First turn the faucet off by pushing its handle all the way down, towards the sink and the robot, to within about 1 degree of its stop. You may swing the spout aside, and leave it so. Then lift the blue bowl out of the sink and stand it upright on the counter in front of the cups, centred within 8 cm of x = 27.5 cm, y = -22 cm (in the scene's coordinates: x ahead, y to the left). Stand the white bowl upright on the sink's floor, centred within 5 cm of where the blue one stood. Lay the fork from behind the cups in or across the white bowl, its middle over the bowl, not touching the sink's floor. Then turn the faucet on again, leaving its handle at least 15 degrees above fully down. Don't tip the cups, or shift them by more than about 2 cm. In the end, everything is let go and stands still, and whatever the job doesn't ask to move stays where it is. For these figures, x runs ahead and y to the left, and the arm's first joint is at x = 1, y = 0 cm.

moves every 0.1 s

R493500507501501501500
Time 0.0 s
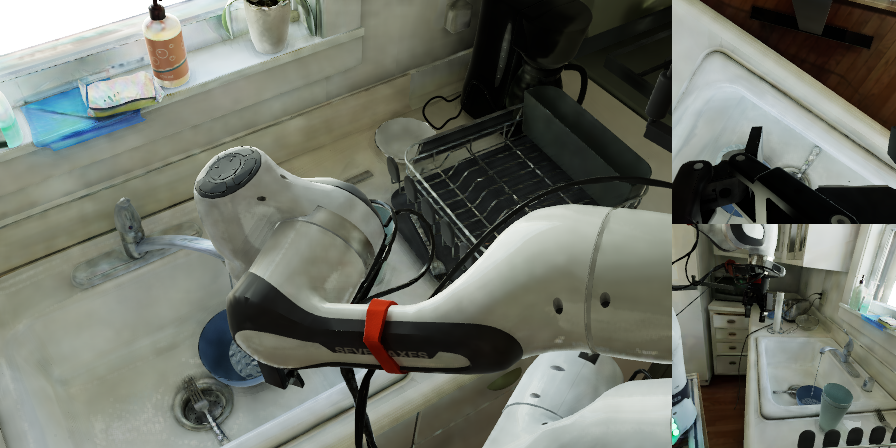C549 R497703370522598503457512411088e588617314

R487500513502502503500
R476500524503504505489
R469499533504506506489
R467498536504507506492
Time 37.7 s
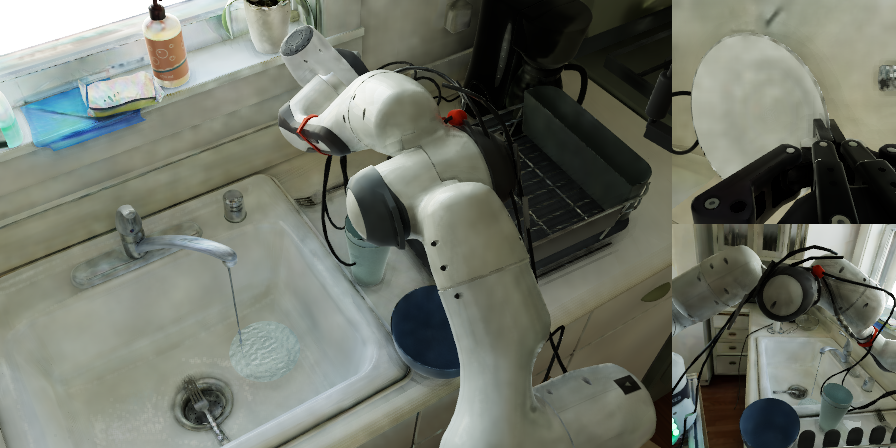C549 R524755533543587524423549459003e533664408

R503493489
R503493490
R502492492
R501492493
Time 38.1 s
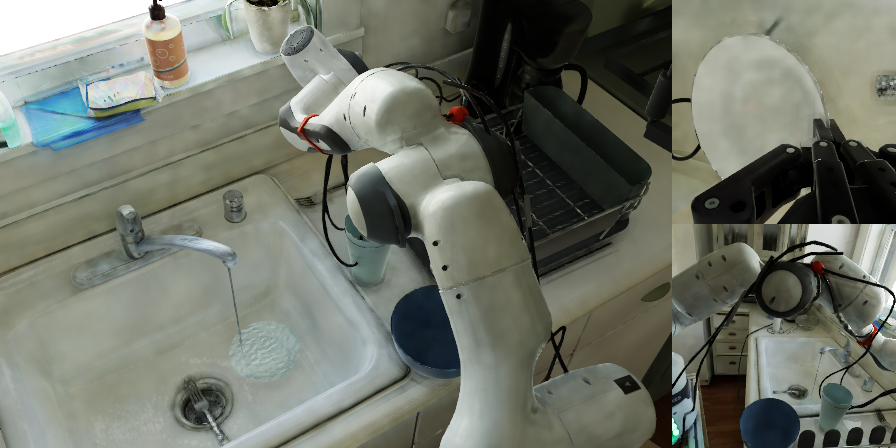C549 R524754531544587522423549459003e533662408

R501495496
R501498498
hold
R502502502
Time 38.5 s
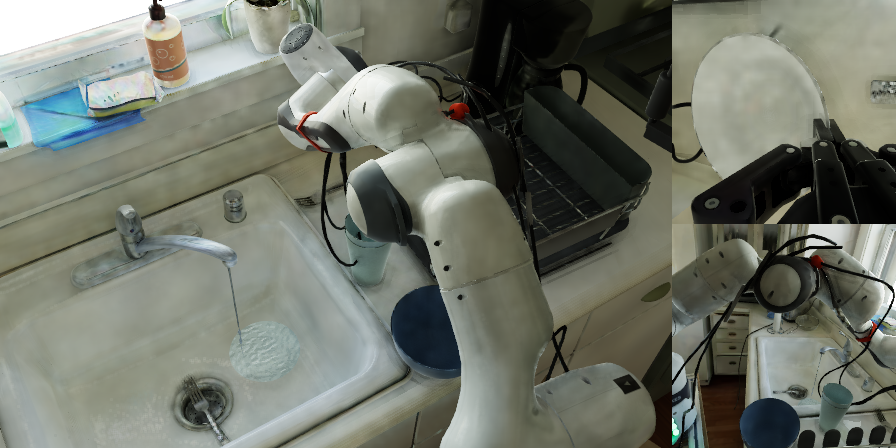C549 R524753530544587522423549460003e533660407

R501502503
R500501504
R499501504
R499501503
R499501503
R499501503
R499501503
R499501503
R499501503
R499501503
R499501504
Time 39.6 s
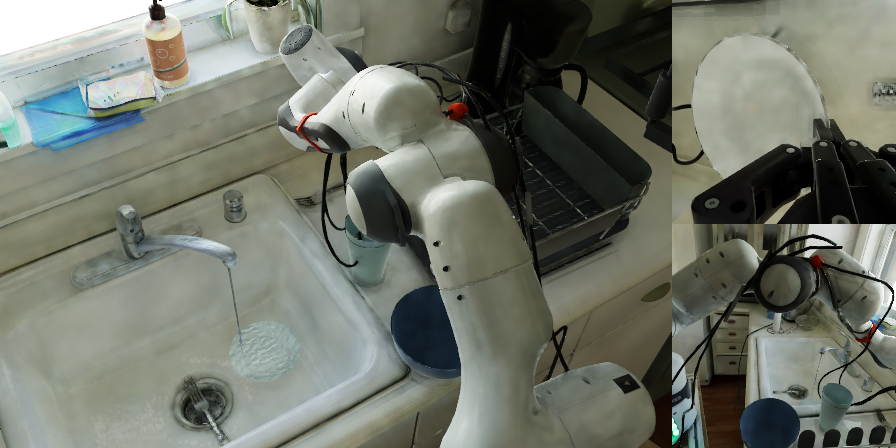C549 R525753530544587522423549460003e533660407

R499501504
R500500503
hold
hold
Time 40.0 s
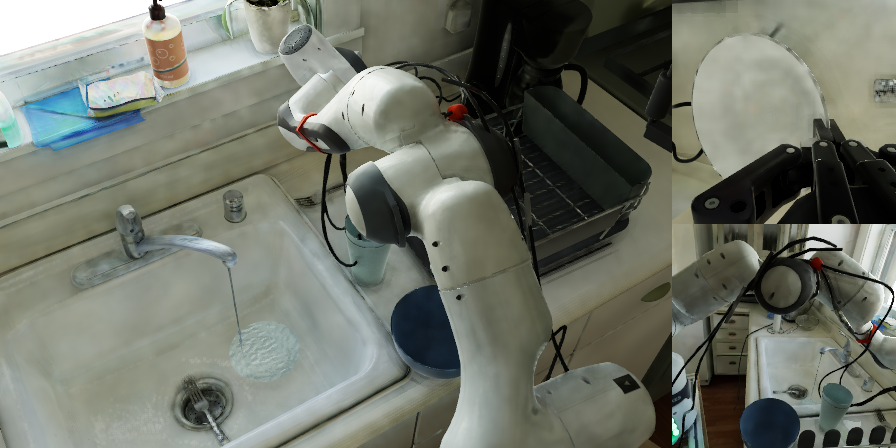C549 R524753530544587522423550460003e533661407

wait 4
R490496493
R479493487
R467488480500499499497
R460483474
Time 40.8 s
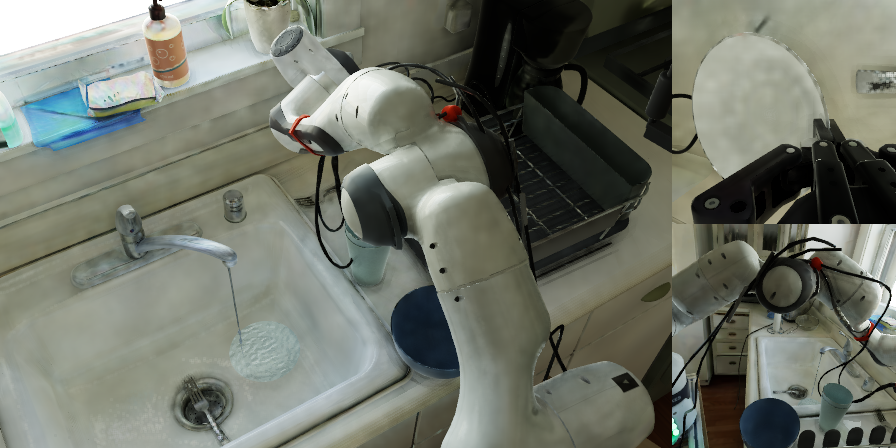C549 R520753530544587523423550460003e532661406

R459480468
R474482472
R478482470498501498497
R479482468498502498497
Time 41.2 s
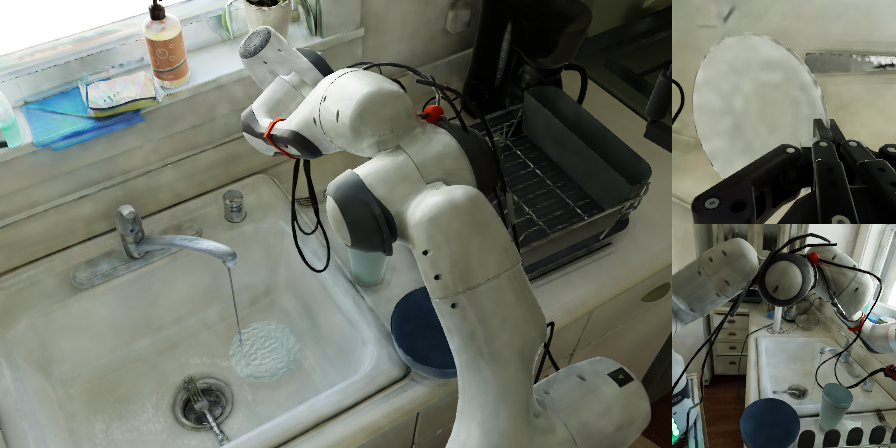C549 R506749524543587525424550459003e526659403

R475481465498502497497
R480484468498501497497
R478482465498501497497
R479481462498501497497
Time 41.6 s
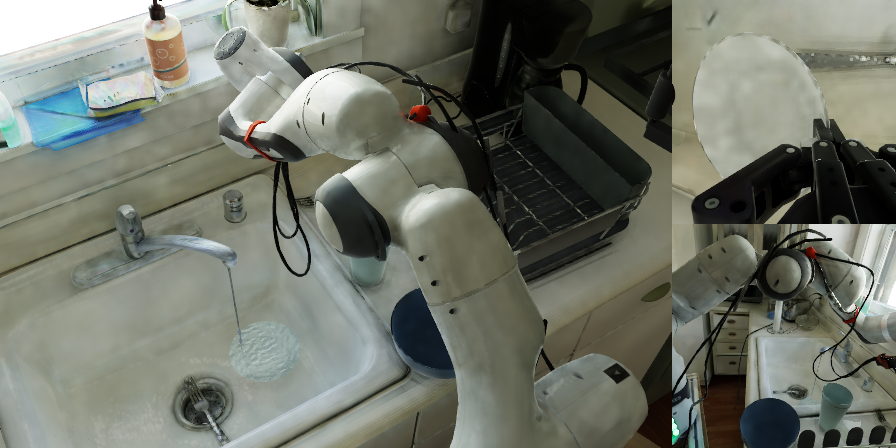C549 R497745518544586525424551459003e523656400

R477479459498501497497
R484482464498501497497
R485481460498501497497
R487481457498501497497
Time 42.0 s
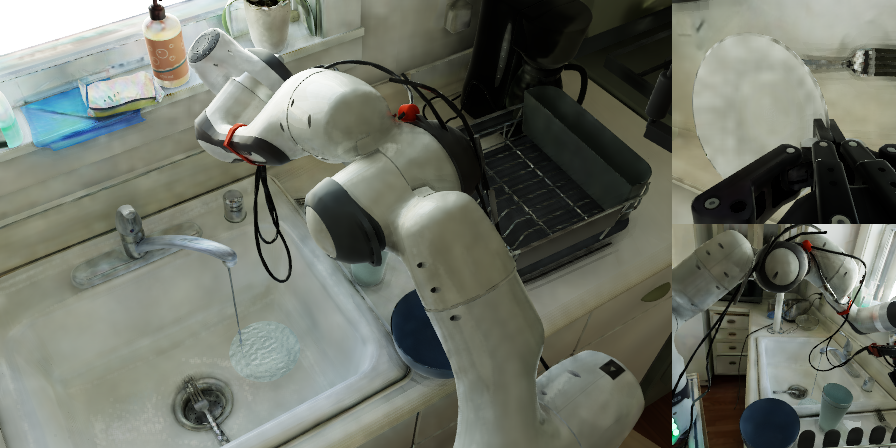C549 R489741511545586524424551459003e520653396

R486479452498501497497
R491482458
R492481454
R494480450
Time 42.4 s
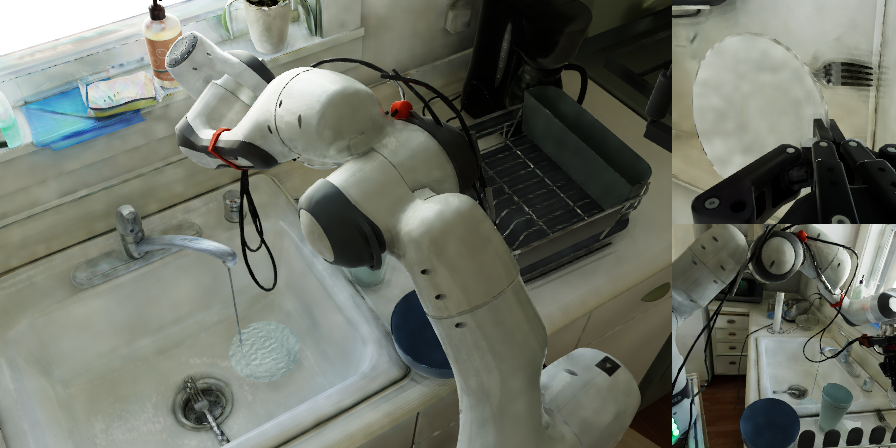C549 R483738503545586524424552460003e519649391

R494479445499500497497
R498481452499500497497
R499480449499500497497
R502480447498500497497
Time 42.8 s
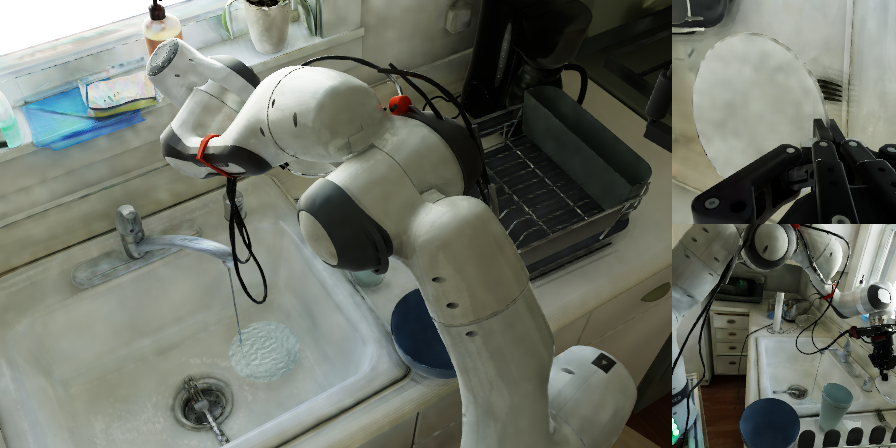C549 R479734493546585525425552460003e518642386

R502480442498500497497
R504482451499500497497
R505482448499500497497
R507481446499500497497
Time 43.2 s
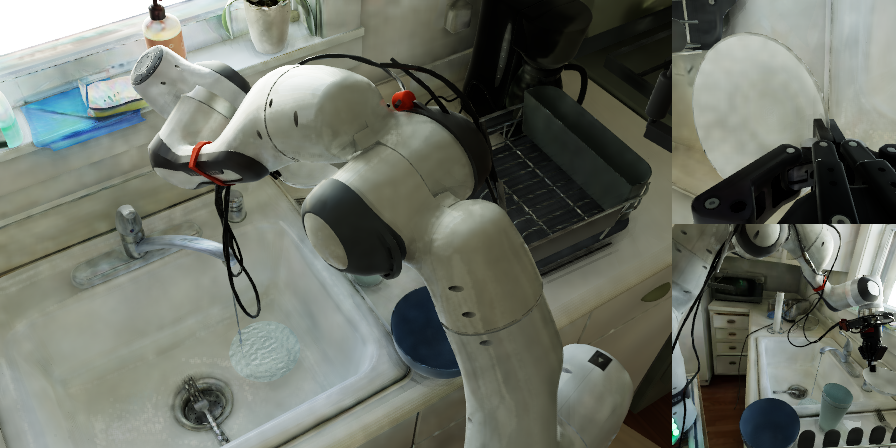C549 R476729481547585524425552459003e520635379

R508480442499499497497
R509483450499499497497
R509483448500499497497
R510484446500500497497
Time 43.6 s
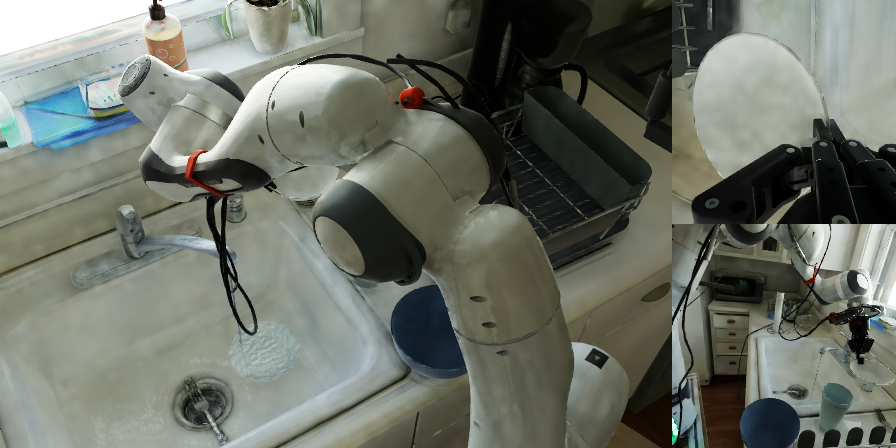C549 R475726471547585523426553459003e522630374

R510485441500500497497
R510487450500499497497
R510489448500499497497
R511492447500499497497
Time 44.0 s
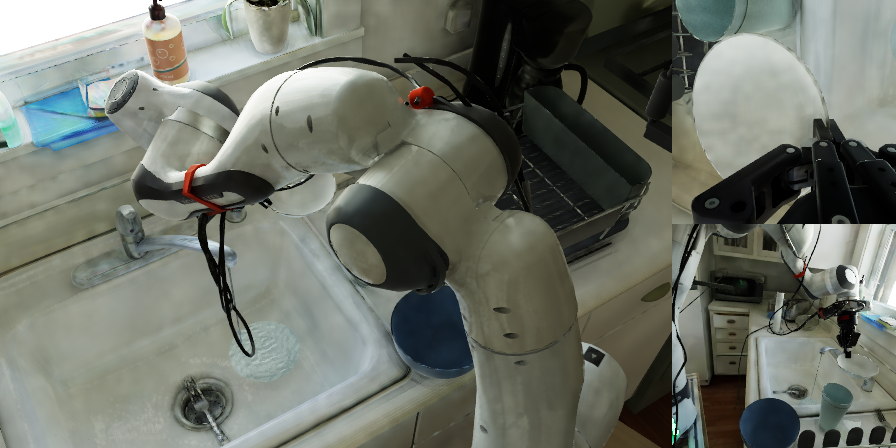C549 R474724458548585523426553459003e526624367

R511494442500499496497
R511494451501499497497
R511499451501499497497
R512503450501499497497
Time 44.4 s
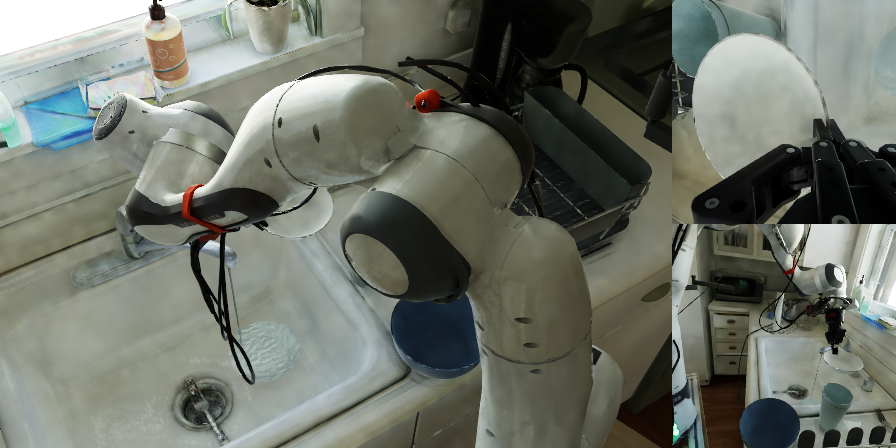C549 R473725446548584523426553459003e528621362

R513508447501499497497
R512506456501499497497
R512512458501499497497
R511517460
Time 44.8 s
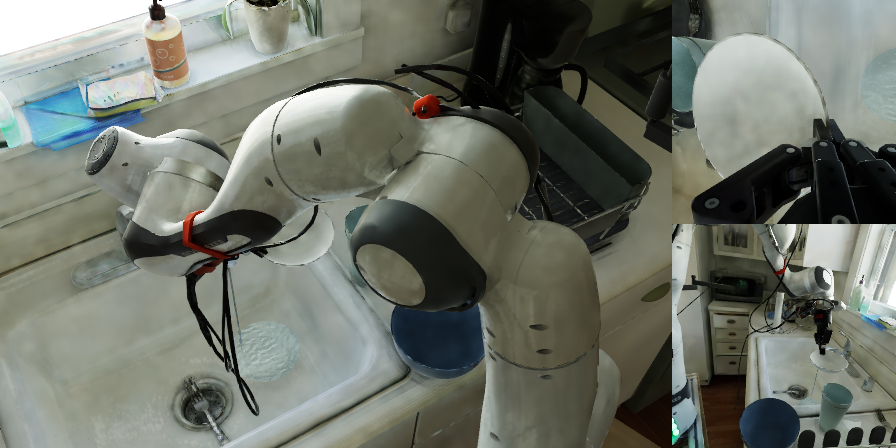C549 R473729434550583522427555459003e529620359

R511524458
R509519466
R508524469
R506528472
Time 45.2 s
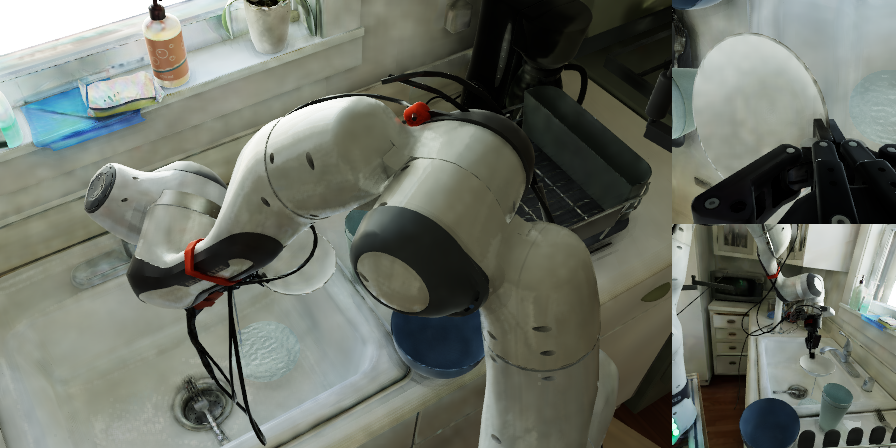C549 R474736426551583522428556459003e528620358

R505535471
R505529476
R501533480501497499497
R498536484502497499497
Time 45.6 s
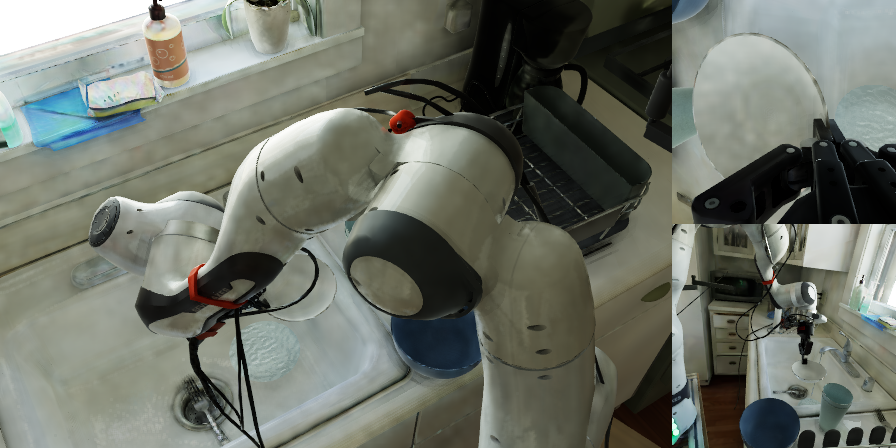C549 R474746420551583522428555459003e526621358

R494542485502498499497
R496534487
R493536491
R489537496501498498497
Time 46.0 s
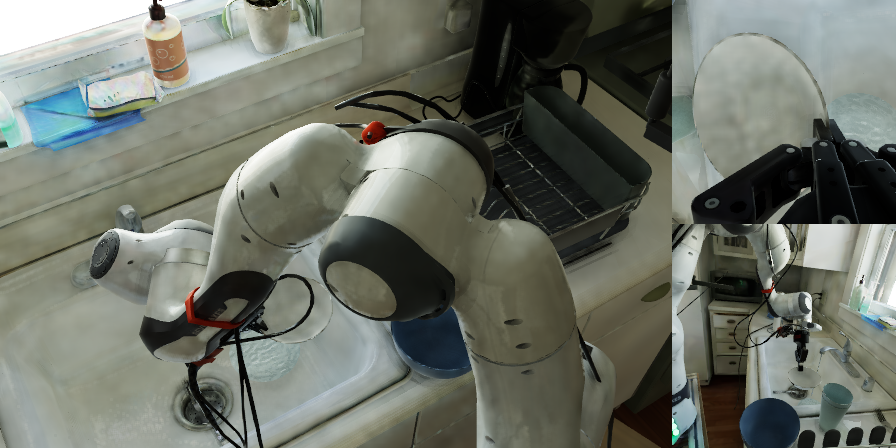C549 R472757417552583523428556459003e520625361

R484540500
R485533500
R482535504
R480535507
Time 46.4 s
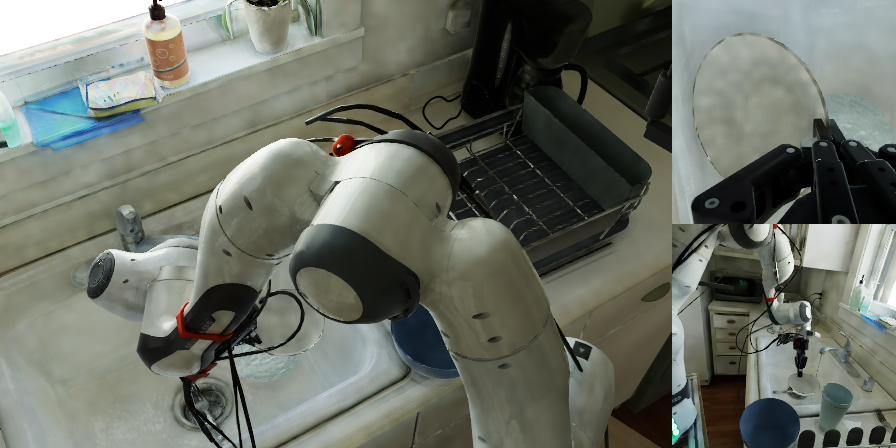C549 R468768418552582523429557459003e513632364

R477538510
R481531509
R480532511
R478534514501498498497
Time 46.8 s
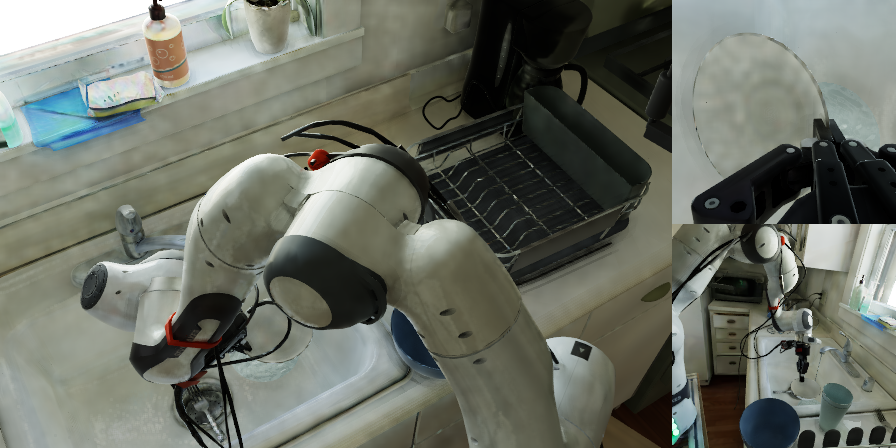C549 R464776420552582523429557458003e507639367

R475537517
R480530514
R480532514501498498497
R479533515501498498497
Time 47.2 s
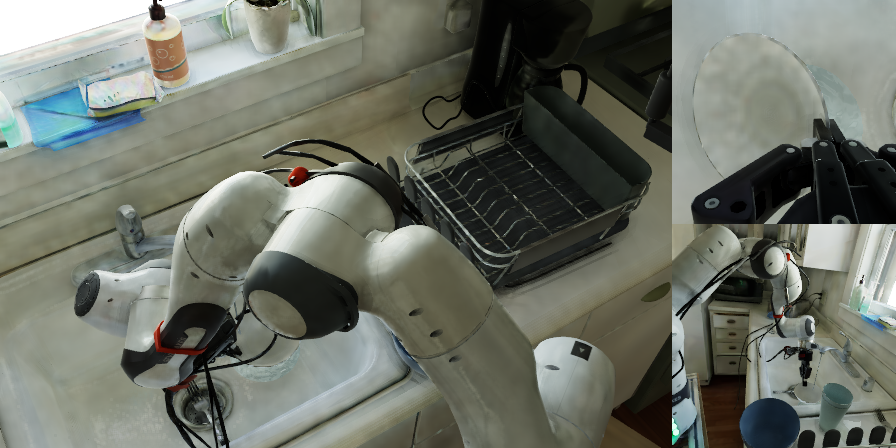C549 R457787424552582523429557459003e501650371

R476535517501497498497
R482527513501497498497
R484528512501497497497
R486526510500497497497
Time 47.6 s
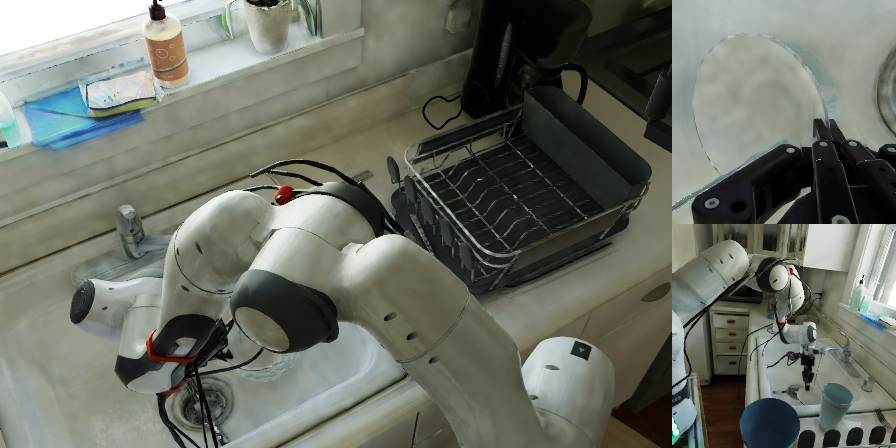C549 R452797428552582523428557459003e496660374

R486525510500497497497
R490517507500497497497
R493515505500498496497
R496513503500498496497
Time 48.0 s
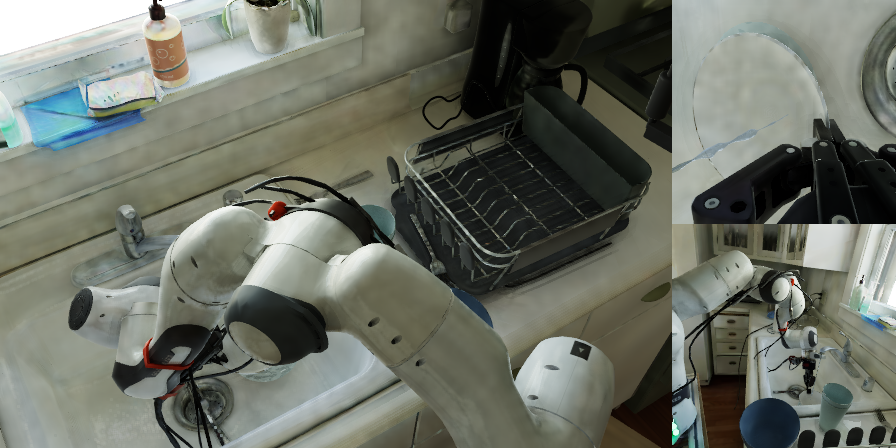C549 R449804430552582524428557459003e494668375

R498511501499498496497
R499509500499498496497
R501508499499498496497
R502506499499498497497
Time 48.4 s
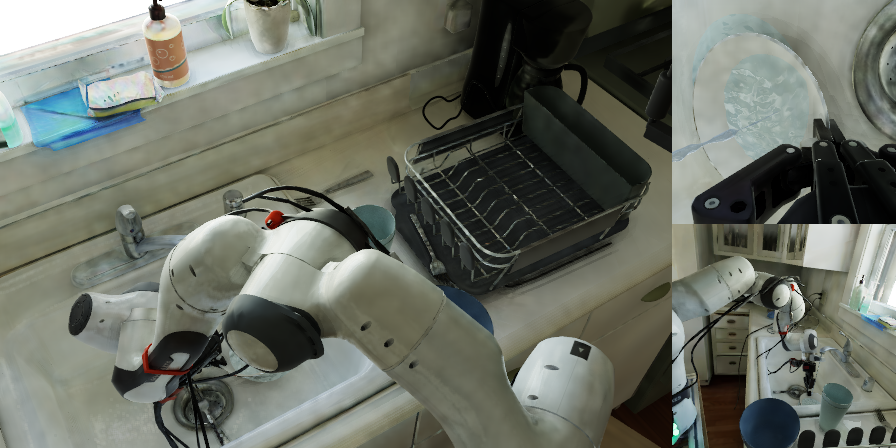C549 R448808431552582524429557459003e493672375

R502506498499498497497
R502505498499498497497
R501504498499498497497
R502503497499498497497
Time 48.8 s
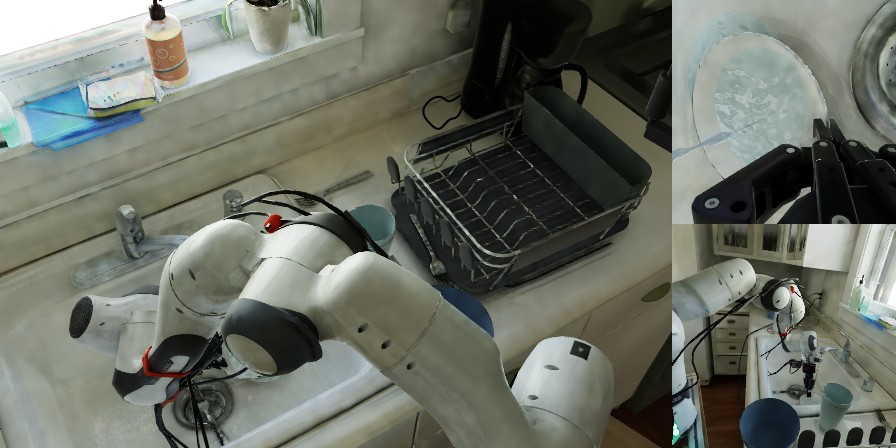C549 R448809431552582525429558460003e492674375

R502503497499498497497
R502502497499498498497
R502502497499498498497
R502502497499498498497
R502502497499498498497
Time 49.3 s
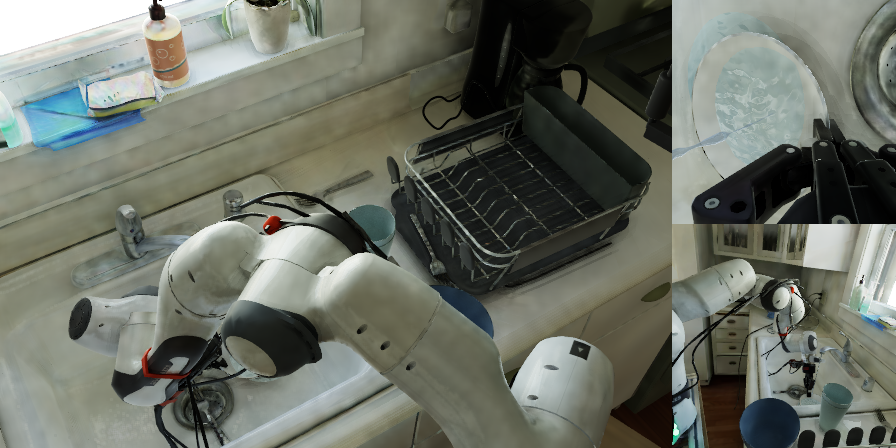C549 R448809431553581525430558459003e492674375

R502502497499498498497
R502502498
R502501498
R502501499
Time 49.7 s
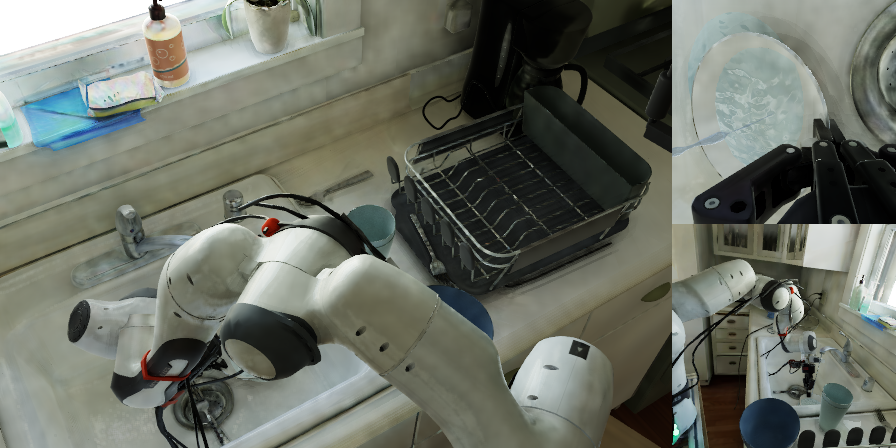C549 R448810431553581525431559458003e492675375

R502501499
hold
R501501499499501500523
R502501500499501500523
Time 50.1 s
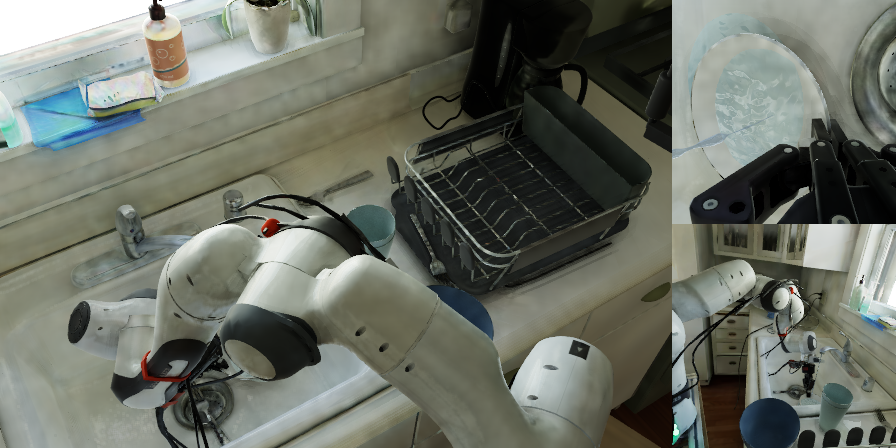C549 R448810431554580525432559457010e491675375

R501500500500501500520
R498497500500501501511
R496494501
R495493501
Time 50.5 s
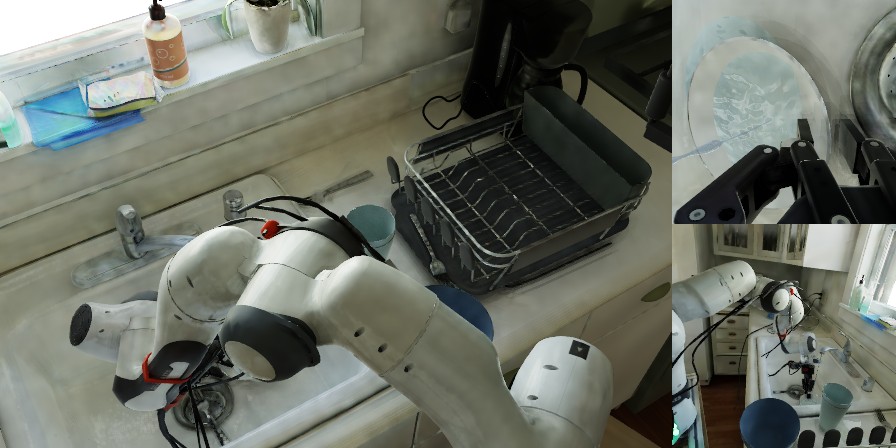C549 R449811430554580525432559457026e491676375

R489483497
R483472493501502502500
R485456487501504502500
R489442482501505503500
